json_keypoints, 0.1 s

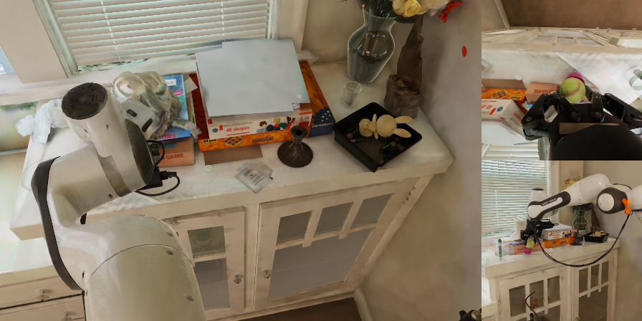R 822 -4 69, 34 -11 -93, 23 97 -3, 63. Camera 236 -7 757, 57 -26 -78, -42 -91 0
{"arm": {"points": [781.0, 8.4, 181.5, 812.5, -44.4, 70.5, 831.5, 35.9, 68.4]}}

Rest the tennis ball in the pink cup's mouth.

{"arm": {"points": [786.1, 8.8, 172.8, 825.6, -21.8, 61.6, 834.4, 20.3, 61.5]}}
